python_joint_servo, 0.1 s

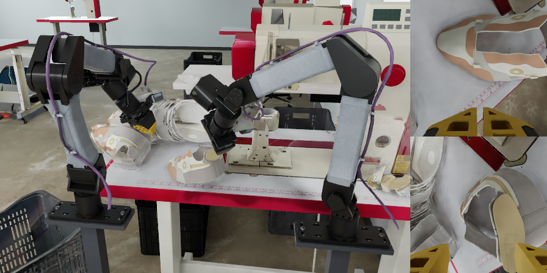R joints 71 88 60 -29 32 115, 203 14 152, 66 26 -71, -54 -49 -68, 46. L joints -3 74 55 -56 31 23, 252 213 151, 21 -53 -82, -54 -76 35, 0. Camera -759 -108 565, 91 14 -38, 15 -99 -1
right.servo_j([1.240, 1.529, 1.050, -0.514, 0.562, 2.005])
right.gripper.move(0.046)
left.servo_j([-0.047, 1.290, 0.966, -0.970, 0.539, 0.404])
left.gripper.move(0.000)

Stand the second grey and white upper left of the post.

right.servo_j([1.179, 1.617, 1.250, -0.860, 0.384, 1.933])
right.gripper.move(0.043)
left.servo_j([0.157, 1.098, 0.770, -0.823, 0.748, 0.534])
left.gripper.move(0.015)
